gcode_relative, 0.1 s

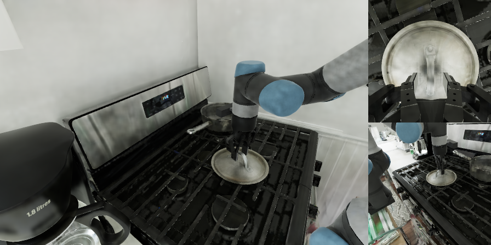R 376 -134 87, 0 0 -100, -35 -94 0, 42. Camera 218 364 485, 55 -69 -47, -80 -59 -6

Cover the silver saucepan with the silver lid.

G91 G1 X0.2 Y-0.2 Z0.4 A0.0 B0.0 C0.1 S37.7
